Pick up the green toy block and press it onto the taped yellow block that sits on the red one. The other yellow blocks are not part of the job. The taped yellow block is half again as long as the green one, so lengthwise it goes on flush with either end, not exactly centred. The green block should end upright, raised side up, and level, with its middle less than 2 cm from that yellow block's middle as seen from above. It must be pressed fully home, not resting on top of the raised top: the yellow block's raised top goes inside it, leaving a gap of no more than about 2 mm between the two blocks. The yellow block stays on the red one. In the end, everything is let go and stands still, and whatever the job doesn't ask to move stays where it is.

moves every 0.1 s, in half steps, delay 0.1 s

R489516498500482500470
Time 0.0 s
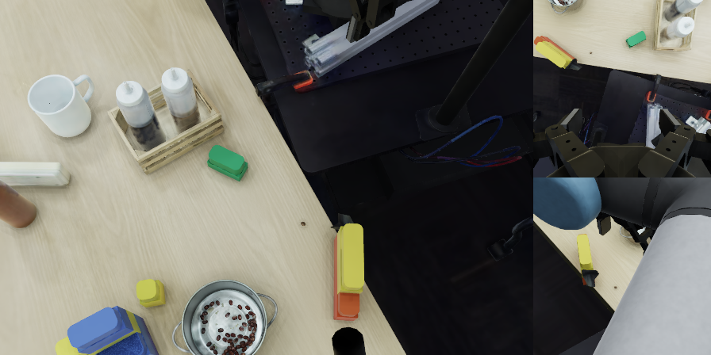C567 R517600341499600501443499582085

R476530496500464500470
R453560494500440500470
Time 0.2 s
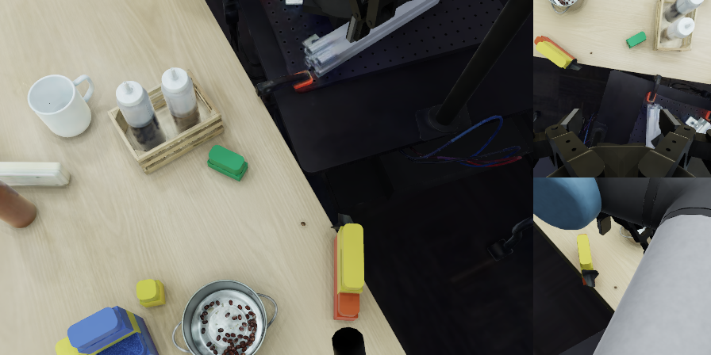C567 R516600341499600501442499581085

R435586492502420499490
R420606490502408499484
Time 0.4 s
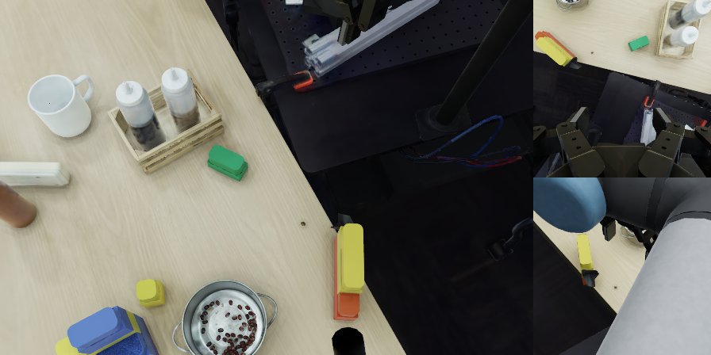C567 R514603340499600501433499574064

R411620491502400499500
R408626490502396499500
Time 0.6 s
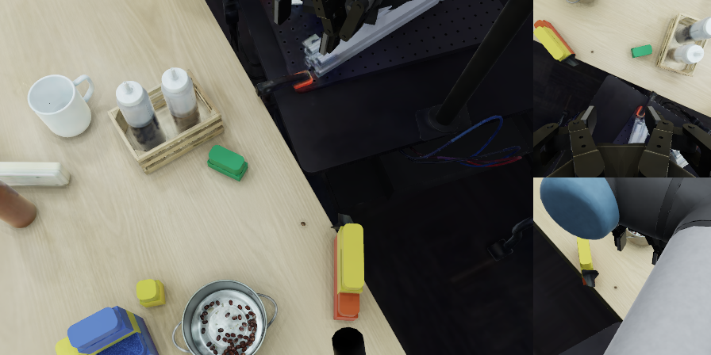C567 R509609339499600501420499561055

R406630491502394499500
R409634492501394497500
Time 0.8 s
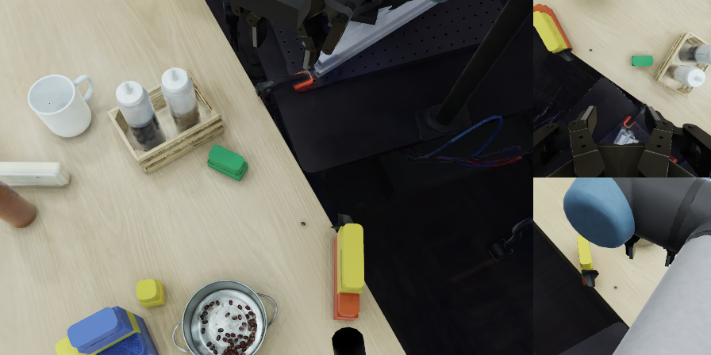C567 R504616338499600500409499542055

R412636493501394497500
R419642493501394497500
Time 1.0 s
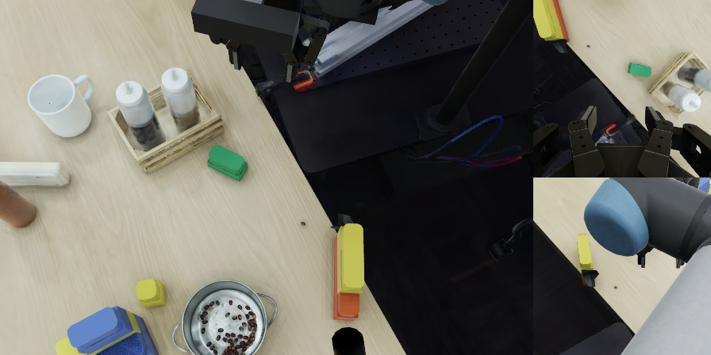C567 R498623338499600500402499521055

R426644493502394499500
R436650493502392499500
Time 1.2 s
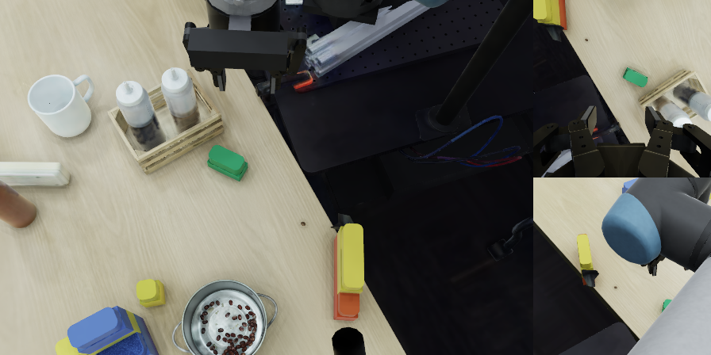C567 R493631337499600500400499499055

R445652495502392499500
R454656499502392499500
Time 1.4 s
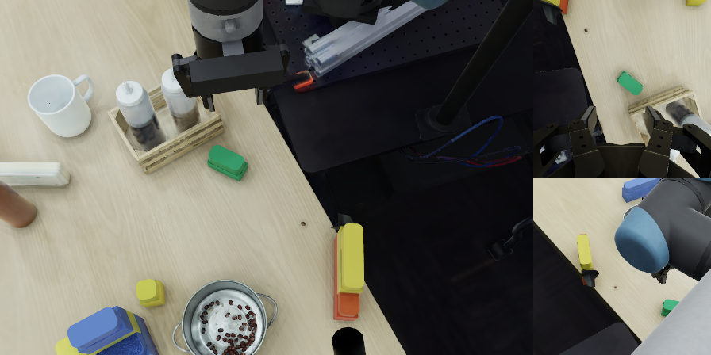C567 R488640336499600500403499477055

R462658501501394497500
R475652502501398497500
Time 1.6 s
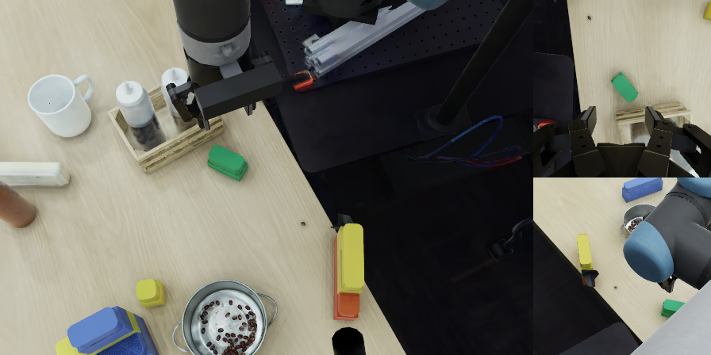C567 R485649335499600500411499455055

R483644504501400497500
R491622504502410499500
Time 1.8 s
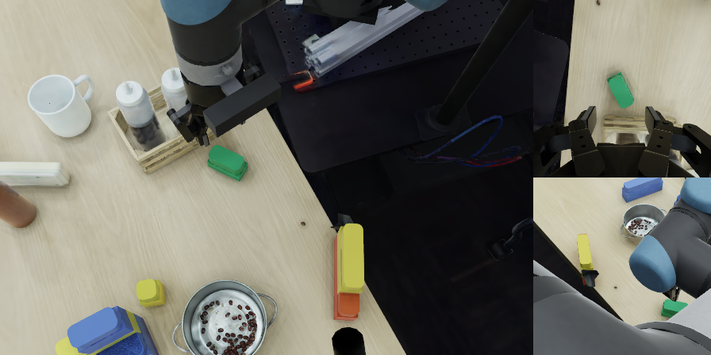C567 R483658335499600500422499437055

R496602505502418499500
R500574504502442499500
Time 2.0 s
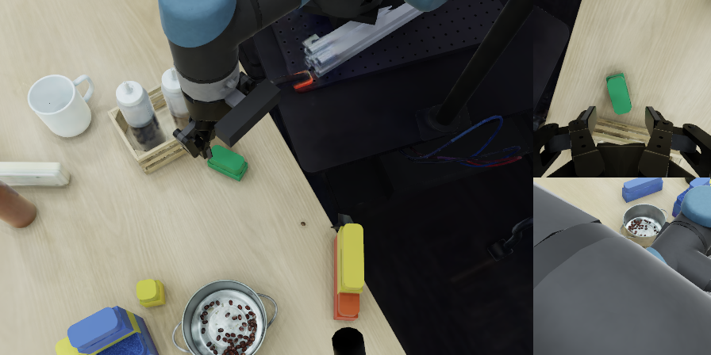C567 R482665335499600499436499423055

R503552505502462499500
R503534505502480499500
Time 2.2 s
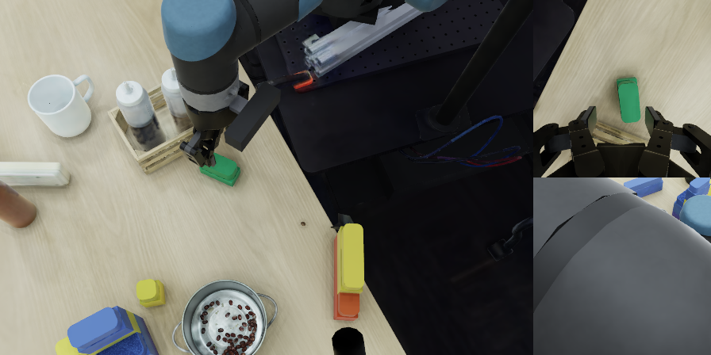C567 R482670335499600499448499415055

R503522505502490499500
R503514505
